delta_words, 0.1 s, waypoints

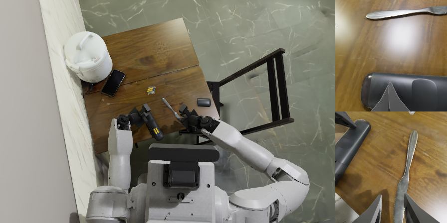R 76 1326 395, -62 68 39, 60 9 80, 27. L -111 1359 418, 55 72 41, 56 3 -82, 0. Camera 1393, 0 95 31, 100 0 0

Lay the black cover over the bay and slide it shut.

R right 73 down 3 away 44 tipaway 1 ccw 10 tipright 3 open 9 L left 9 down 26 near 12 tipnear 3 ccw 1 tipleft 2
